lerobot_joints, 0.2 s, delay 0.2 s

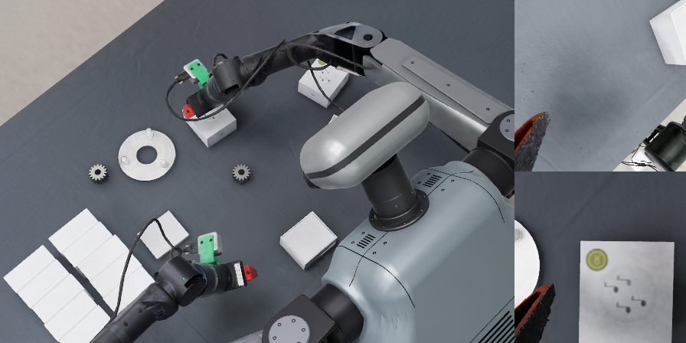R joints 27 173 -105 -38 -74 78, 596 -33 88, 43 4 -90, -6 -100 -8, 91. L joints -21 112 -28 20 63 -53, 218 203 131, -1 -42 -91, -52 -77 37, 91. Camera -81 399 1390, 32 -28 -90, -66 -75 0
{"right_j1.pos": 27.3, "right_j2.pos": 172.8, "right_j3.pos": -104.5, "right_j4.pos": -38.2, "right_j5.pos": -73.9, "right_j6.pos": 78.1, "right_grip.pos": 99, "left_j1.pos": -20.5, "left_j2.pos": 112.0, "left_j3.pos": -27.6, "left_j4.pos": 19.9, "left_j5.pos": 63.1, "left_j6.pos": -53.3, "left_grip.pos": 100}

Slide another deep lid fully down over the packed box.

{"right_j1.pos": 25.4, "right_j2.pos": 168.9, "right_j3.pos": -102.1, "right_j4.pos": -38.8, "right_j5.pos": -69.6, "right_j6.pos": 79.0, "right_grip.pos": 100, "left_j1.pos": -20.5, "left_j2.pos": 111.9, "left_j3.pos": -27.6, "left_j4.pos": 19.9, "left_j5.pos": 63.1, "left_j6.pos": -53.3, "left_grip.pos": 100}
